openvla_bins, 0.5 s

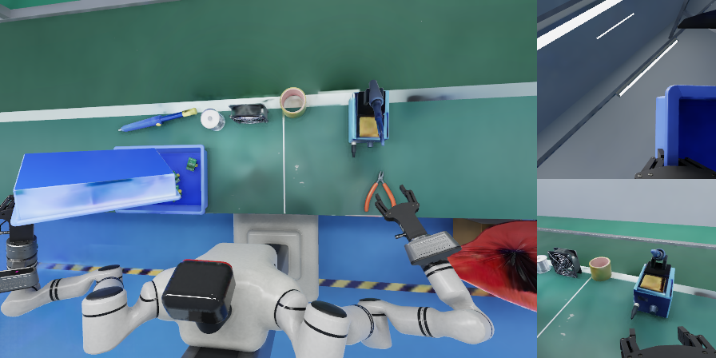R 341 43 709, -20 -76 62, 92 -37 -15, 62. L -579 29 598, 30 -90 -32, 78 4 63, 5. Camera 933, -16 3 -99

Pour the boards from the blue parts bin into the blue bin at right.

128 128 128 128 128 128 255 132 156 136 150 130 121 0
